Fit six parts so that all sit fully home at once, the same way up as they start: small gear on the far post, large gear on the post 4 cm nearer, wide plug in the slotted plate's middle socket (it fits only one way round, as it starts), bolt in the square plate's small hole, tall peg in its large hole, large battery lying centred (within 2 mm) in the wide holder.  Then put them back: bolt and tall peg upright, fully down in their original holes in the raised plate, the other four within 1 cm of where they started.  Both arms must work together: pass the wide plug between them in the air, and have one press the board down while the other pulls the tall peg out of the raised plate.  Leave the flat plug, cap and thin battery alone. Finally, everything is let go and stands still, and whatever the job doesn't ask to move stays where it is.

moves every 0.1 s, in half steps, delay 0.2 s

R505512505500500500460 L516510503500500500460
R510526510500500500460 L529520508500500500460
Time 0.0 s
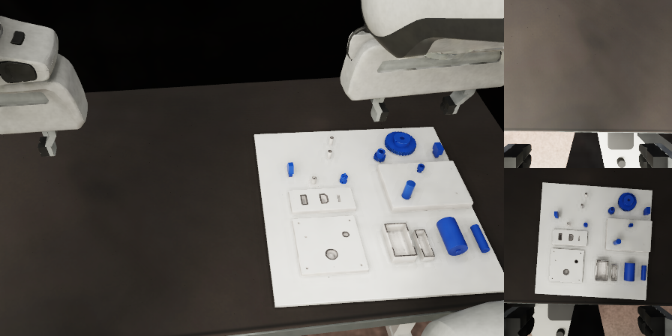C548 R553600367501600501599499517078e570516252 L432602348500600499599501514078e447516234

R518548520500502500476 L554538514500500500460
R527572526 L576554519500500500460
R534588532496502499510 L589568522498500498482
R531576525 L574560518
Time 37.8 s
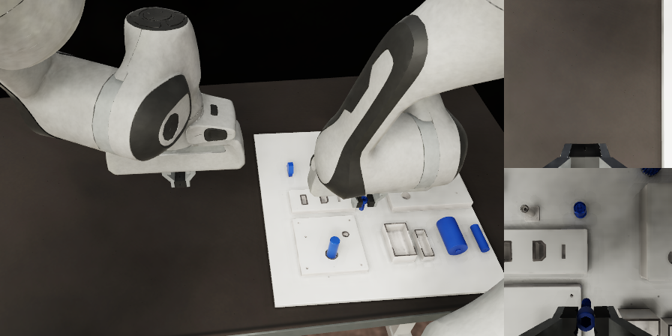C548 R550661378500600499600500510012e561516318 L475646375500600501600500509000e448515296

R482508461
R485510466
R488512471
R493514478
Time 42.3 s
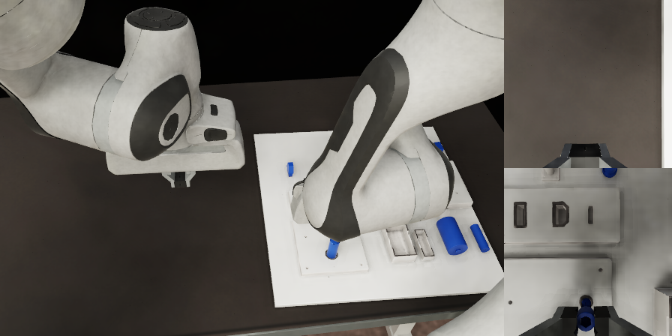C548 R544667370500600500600500510012e557518322 L475646375500600501600500509000e448515296

hold
R500500500
hold
R500502500
hold
R500502500
R500504500
R500504502
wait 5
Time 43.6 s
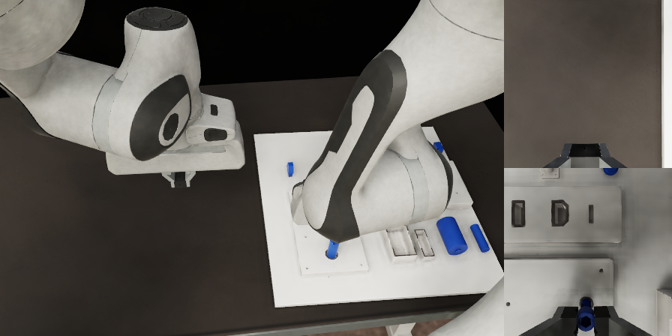C548 R544668370500600500600500510012e557519322 L475646375500600501600500509000e448515296

hold
R500502500
R500504500
R500506500
R500508500
R500508500
R500508500
R500506500
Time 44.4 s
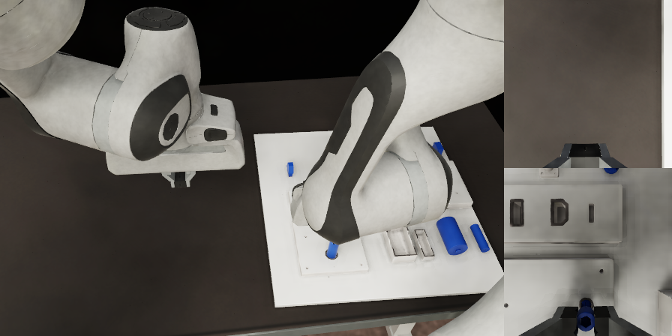C548 R544669370500600500599500510012e557519323 L475646375500600501600500509000e448515296

R500506500
R500504500
R500504500
hold
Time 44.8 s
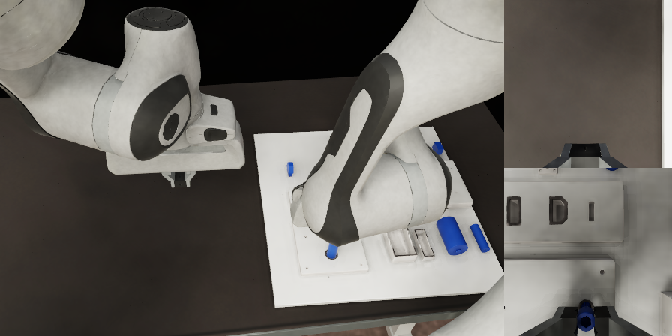C548 R544669370500600500599500510012e557520324 L475646375500600501600500509000e448515296

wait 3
R500502500502500500539
R500502500502500500539
R500502500502500500534
R500502498500500500513
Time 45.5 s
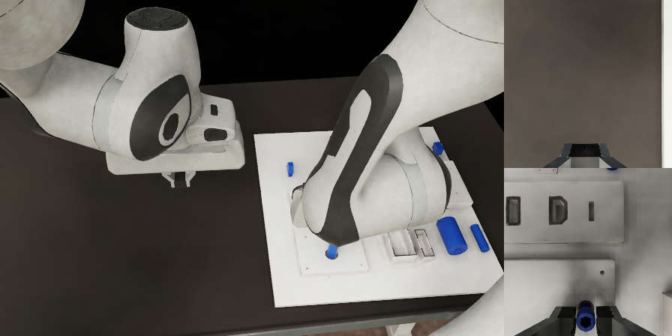C548 R544670370500600501599500510026e556520325 L475646375500600501600500509000e448515296

hold
hold
hold
hold
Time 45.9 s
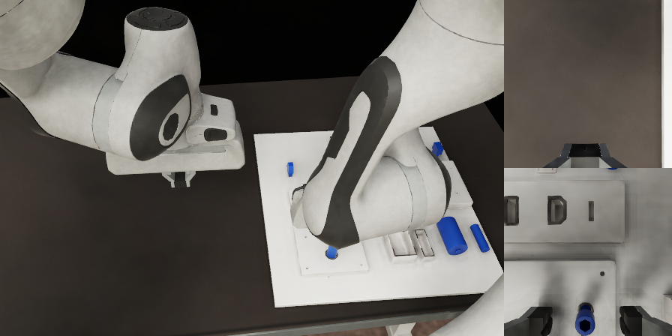C548 R544670370500600501599500510051e556520325 L475646375500600501600500509000e448515296

hold
R500478498
R500458498
R523438497
R544422495
R574428491
R596442484
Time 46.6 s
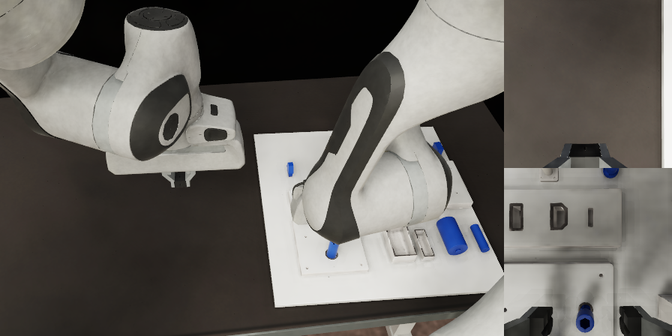C548 R544668371500600501600500510050e557519323 L475646375500600501600500509000e448515296

R604460476
R606474472
R604480474
R601482477
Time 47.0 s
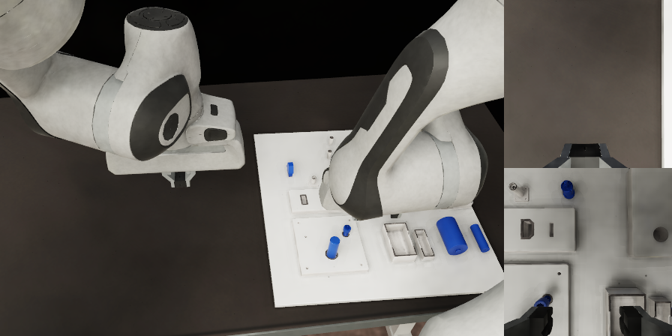C548 R557661372500600502600499510050e563515315 L475646375500600501600500509000e448515296

R572484479
R572482479498498502500
R570480478
R574480479
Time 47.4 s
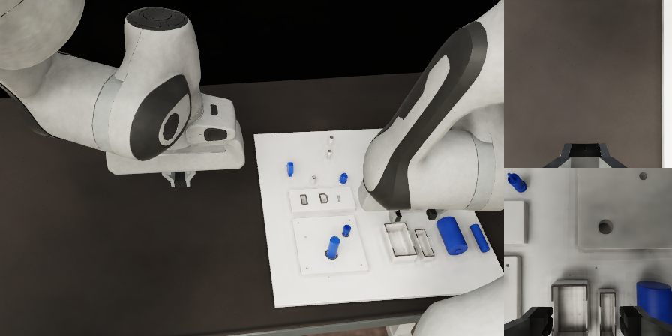C548 R571660371501600502600499510050e567514313 L475646375500600501600500509000e448515296

R569480482
R559488484
R546494487
R537500490
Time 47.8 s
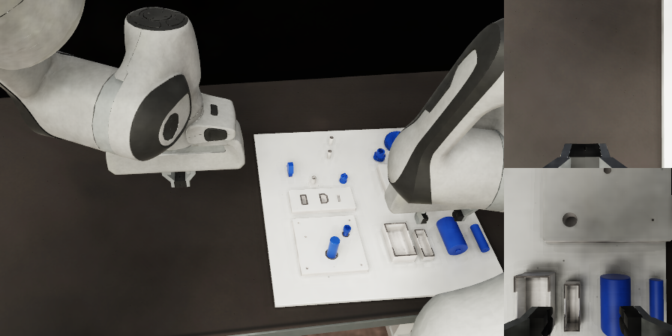C548 R582659370502600501599498510050e570514312 L475646375500600501600500509000e448515296

R530502492
R526504493
R519510496
R513516497
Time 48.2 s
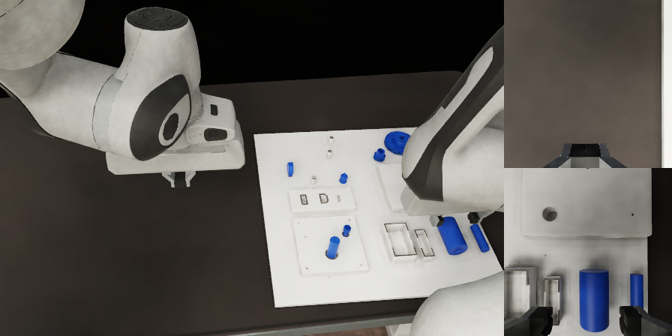C548 R587659369501600501599498510050e571514312 L475646375500600501600500509000e448515296

R509520498
R507520497
R504518499
R502516498
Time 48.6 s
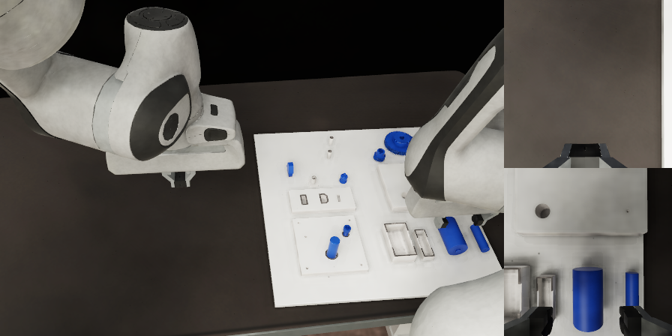C548 R588660369501600501599499510050e572514313 L475646375500600501600500509000e448515296

R502512500
R502510500
R500508500
R500506500
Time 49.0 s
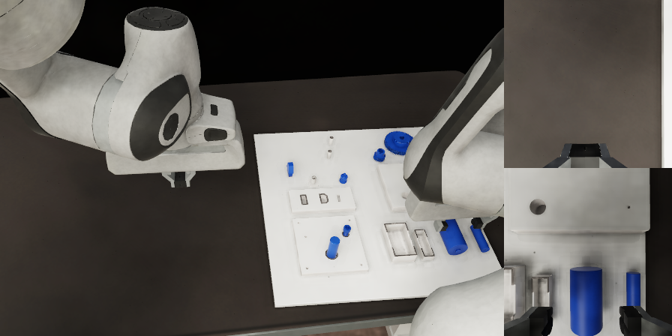C548 R589662369501600501599499510050e572515315 L475646375500600501600500509000e448515296

R500506500
R500504500
R502504500
hold
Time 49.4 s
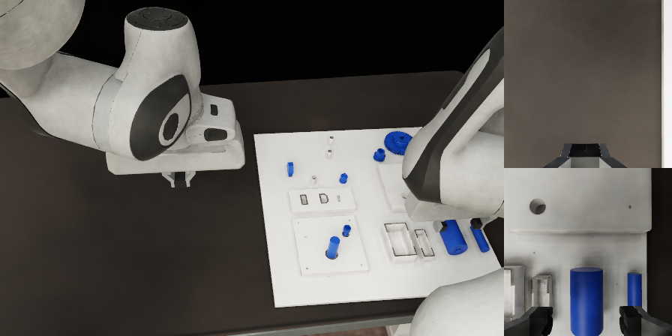C548 R589662369501600501599499510050e572515316 L475646375500600501600500509000e448515296

hold
hold
R500510500
R498516500
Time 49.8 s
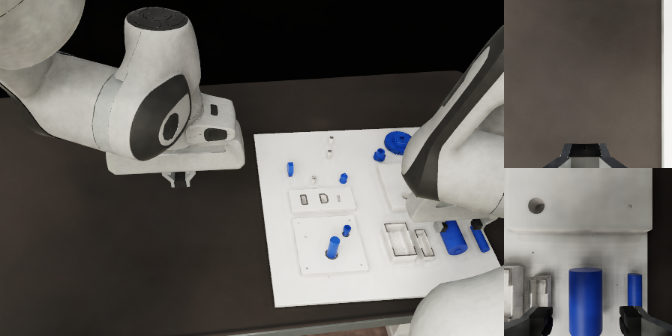C548 R589663369500600501599500511050e573516316 L475646375500600501600500509000e448515296

R498518500
R500520500
R502520500
R502516500
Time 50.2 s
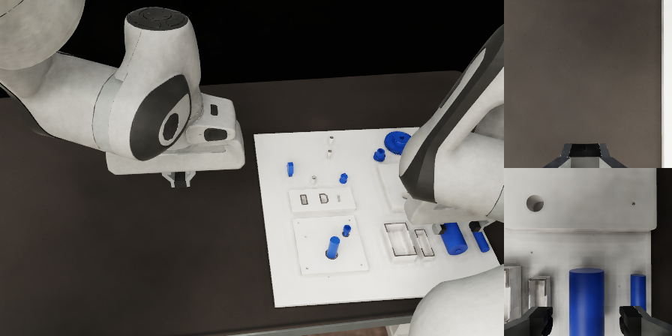C548 R589665369500600501599500511050e573517318 L475646375500600501600500509000e448515296

R502514500
R502514500
R500510502
R500510502
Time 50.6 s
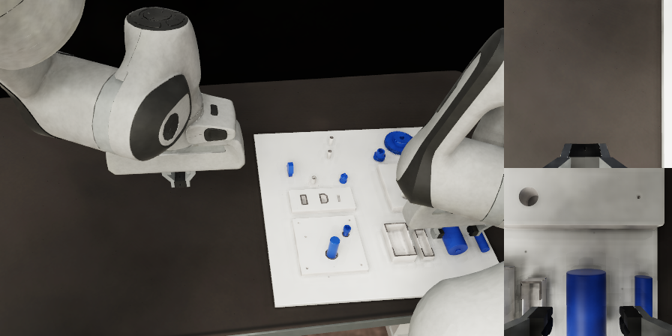C548 R589667368500600501599500511050e574518321 L475646375500600501600500509000e448515296

R500506502
R502506500
hold
hold
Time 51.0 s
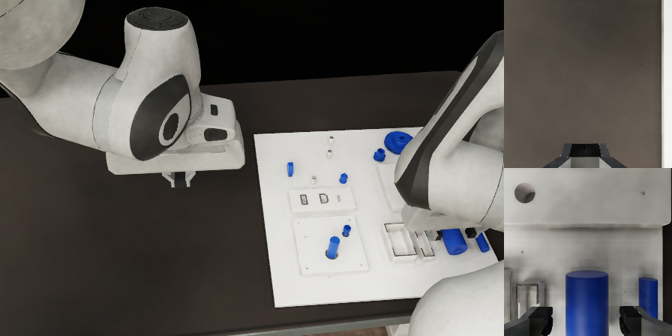C548 R588669369500600501599500511050e574519323 L475646375500600501600500509000e448515296

hold
hold
hold
hold
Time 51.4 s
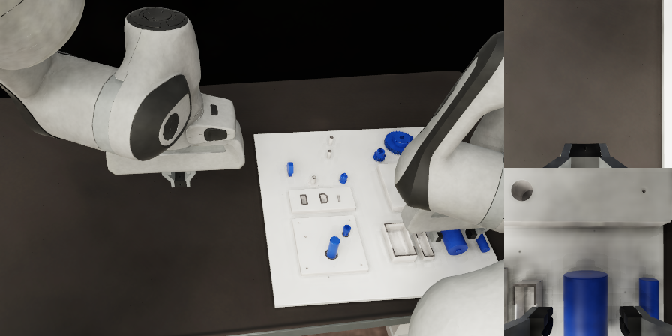C548 R589669369500600501599500511050e575520324 L475646375500600501600500509000e448515296

R500500500498500500460
R498500500498500500460
R498500500498500500465
R498500498498500500468
R498500498498500500468
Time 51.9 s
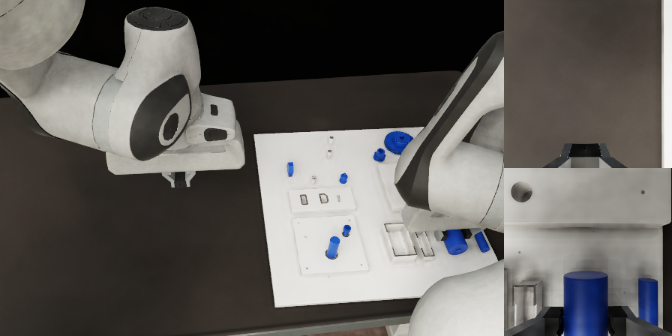C548 R589669369500600501599500511032e575520324 L475646375500600501600500509000e448515296

R500500498498500500468
hold
R500488498
R500476500
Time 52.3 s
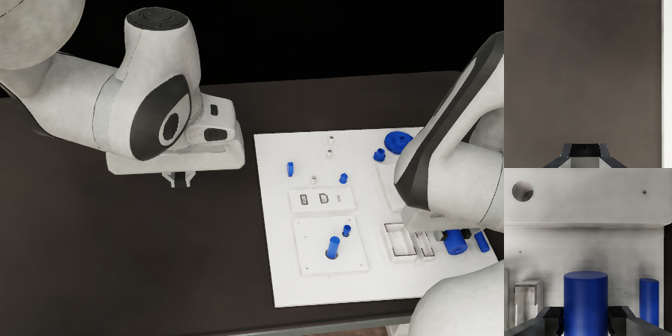C548 R589669369500600500599500511032e574520324 L475646375500600501600500509000e448515296

R492454498
R484430497
R454426494
R426428490
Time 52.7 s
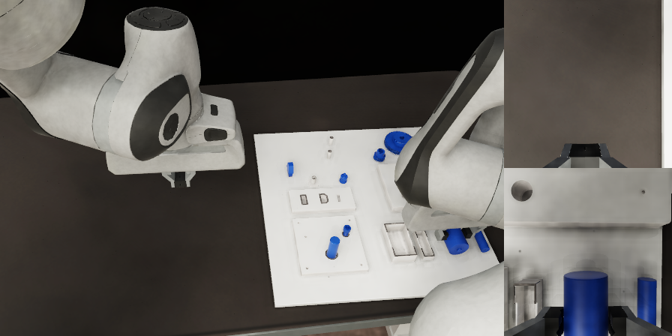C548 R589668369500600499599500511032e573519322 L475646375500600501600500509000e448515296

R426444482
R422462473504502501490
R426474472
R432480473
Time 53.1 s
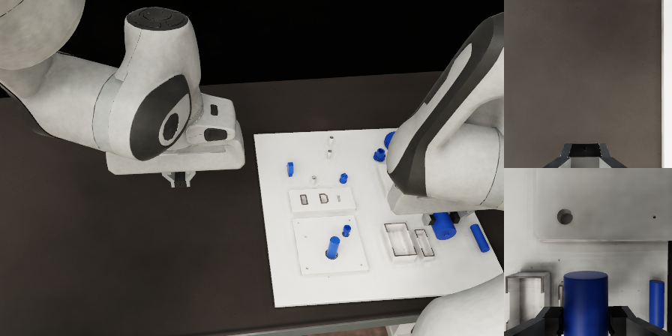C548 R580661370500600499599500511032e569515314 L475646375500600501600500509000e448515296

R444484477
R455492480
R465498482
R471502483
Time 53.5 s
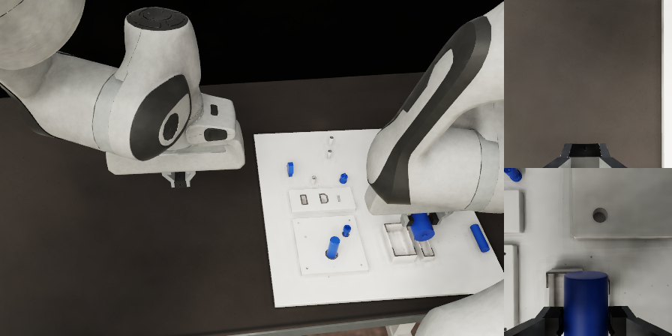C548 R571660369500600499600501510032e567513311 L475646375500600501600500509000e448515296

R472506486
R478506487
R484510488
R490512490
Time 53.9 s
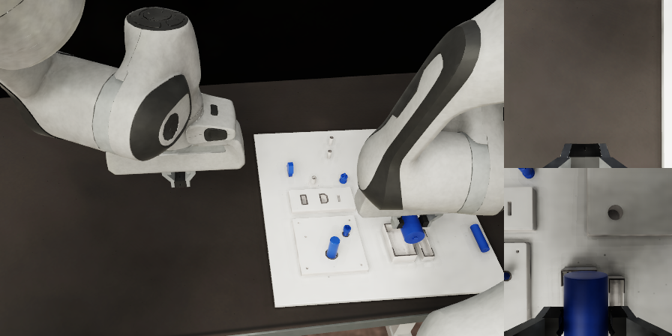C548 R568660368500600499599501510032e566513311 L475646375500600501600500509000e448515296

R494514490
R494514490
R493512492
R493510492
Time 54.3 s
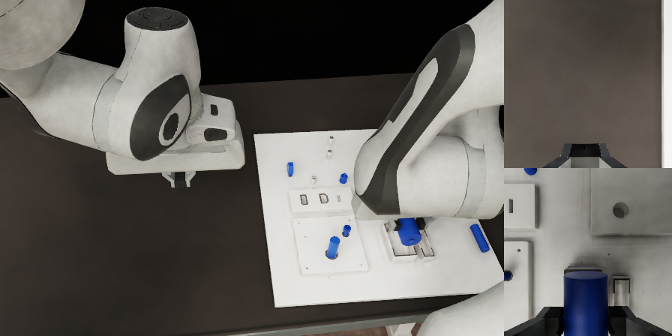C548 R567661367500600499599500510032e565514312 L475646375500600501600500509000e448515296

R493508494
R495506495
R495504495
R495504497
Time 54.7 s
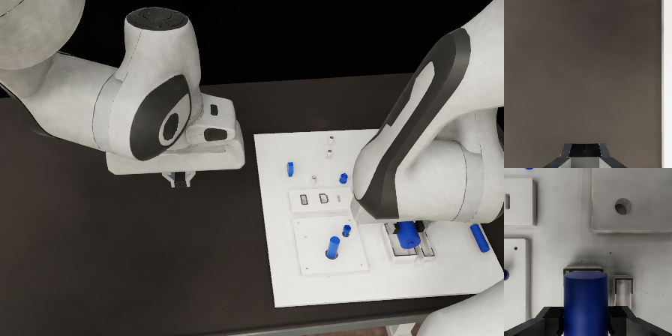C548 R567663367500600499599500511032e565515314 L475646375500600501600500509000e448515296

R495504497
R495504497
R497504495
R499504494
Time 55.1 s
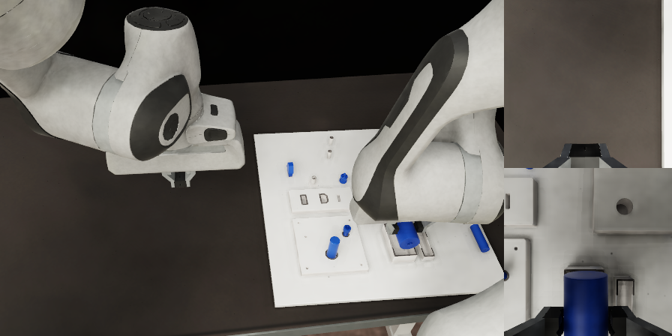C548 R566663367500600499599500511032e565515315 L475646375500600501600500509000e448515296

R501502494
R501500496
hold
hold
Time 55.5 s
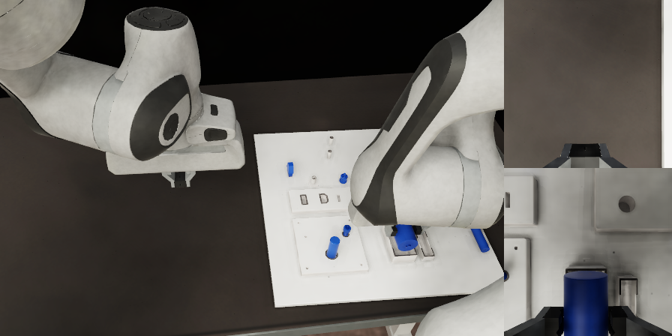C548 R566664366500600500599500510032e565515315 L475646375500600501600500509000e448515296

hold
hold
R500500500
R500502500
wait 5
R500504500
hold
hold
hold
hold
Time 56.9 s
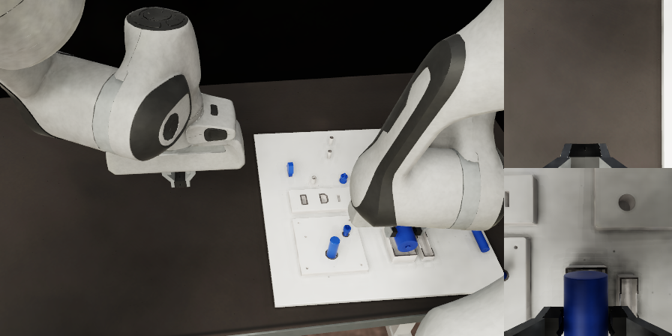C548 R566664366500600500600500510032e565515316 L475646375500600501600500509000e448515296

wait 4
R502500502
R502502502
hold
R502504502
R500504502
R500506502
R500504502
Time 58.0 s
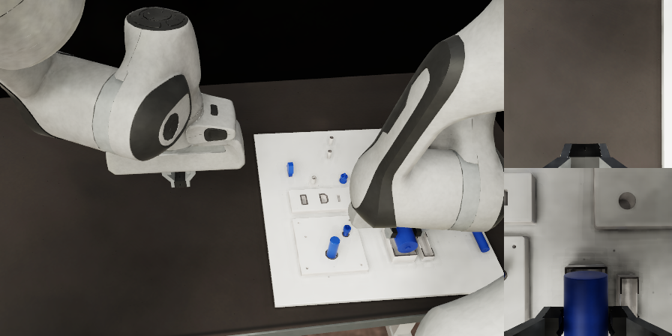C548 R566664366500600500600500510032e565515316 L475646375500600501600500509000e448515296

R500504502
hold
hold
hold
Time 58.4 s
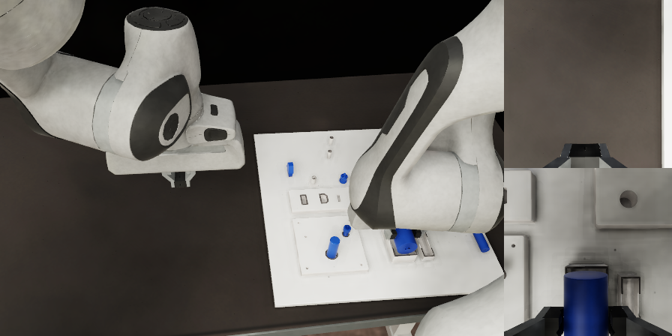C548 R566665366500600500600500510032e565516317 L475646375500600501600500509000e448515296

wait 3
R500504500
R500506500
R500510500
R500512500
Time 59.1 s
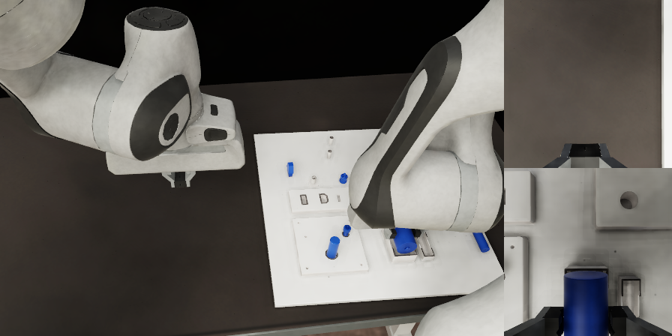C548 R566665366500600500600500510032e565516318 L475646375500600501600500509000e448515296

R502514500
R502514500
R502514500
R500512500
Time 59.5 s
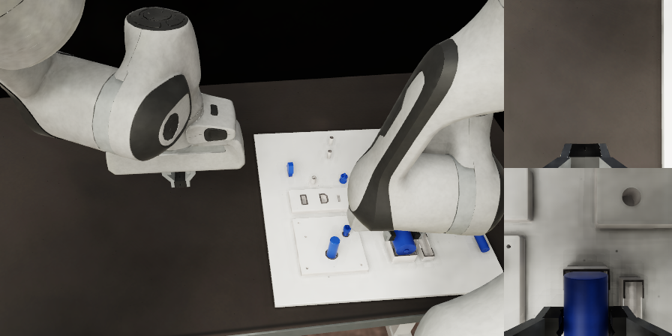C548 R566667366500600500600500510032e565517320 L475646375500600501600500509000e448515296

R500510500
R500508502
R500506502
R500504502
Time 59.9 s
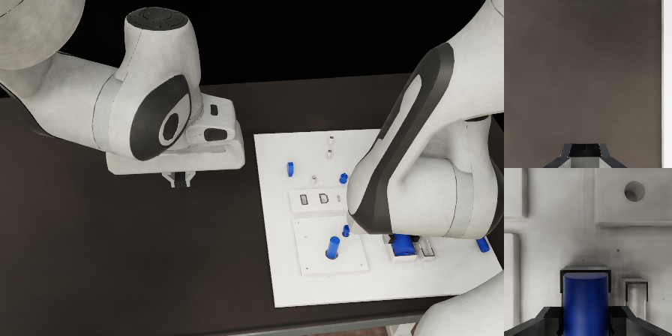C548 R566669366500600500600500510032e565518322 L475646375500600501600500509000e448515296

R500504500
hold
hold
hold
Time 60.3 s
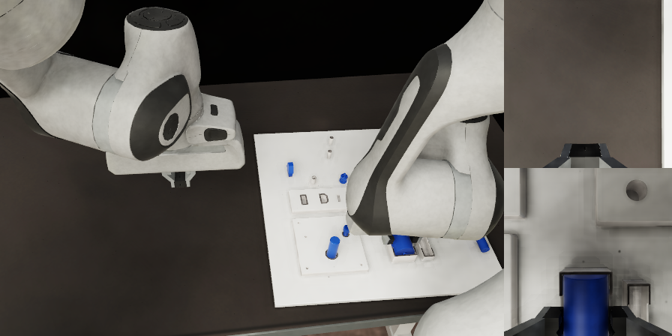C548 R566669366500600500600500510032e565519323 L475646375500600501600500509000e448515296

hold
hold
R500502498500500500516
R500502498500500500516
R500502498500500500516
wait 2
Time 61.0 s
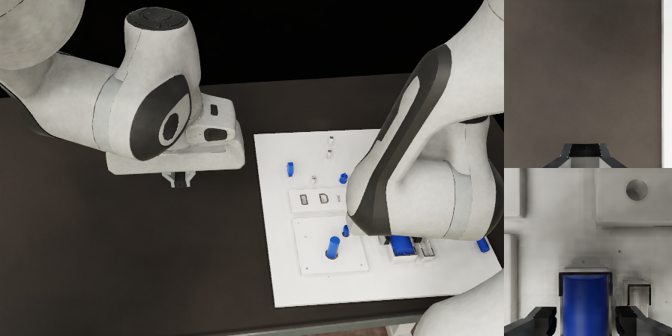C548 R566670366500600500600500510047e565519323 L475646375500600501600500509000e448515296

hold
R500496502
R500496502
R500496502
